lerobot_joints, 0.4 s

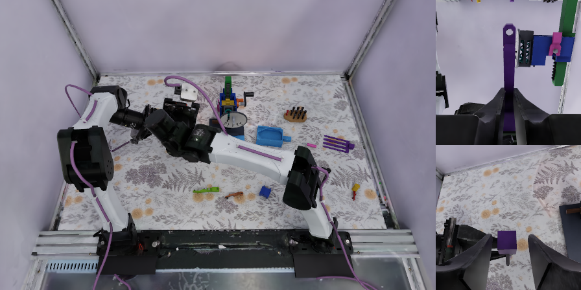R joints 68 119 114 -28 59 44, 328 140 278, 96 7 -27, 0 -96 -26, 43. L joints 5 107 84 -75 60 -82, 333 170 212, 0 -86 -50, 100 1 -1, 10. Camera -192 20 958, 51 0 -86, -1 -100 0
{"right_j1.pos": 67.6, "right_j2.pos": 119.2, "right_j3.pos": 114.2, "right_j4.pos": -27.5, "right_j5.pos": 59.3, "right_j6.pos": 44.5, "right_grip.pos": 50, "left_j1.pos": 4.7, "left_j2.pos": 106.6, "left_j3.pos": 83.8, "left_j4.pos": -75.4, "left_j5.pos": 60.4, "left_j6.pos": -81.8, "left_grip.pos": 11}

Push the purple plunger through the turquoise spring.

{"right_j1.pos": 67.6, "right_j2.pos": 120.3, "right_j3.pos": 114.3, "right_j4.pos": -26.1, "right_j5.pos": 59.1, "right_j6.pos": 43.9, "right_grip.pos": 51, "left_j1.pos": 4.7, "left_j2.pos": 106.6, "left_j3.pos": 83.8, "left_j4.pos": -75.4, "left_j5.pos": 60.4, "left_j6.pos": -81.8, "left_grip.pos": 0}
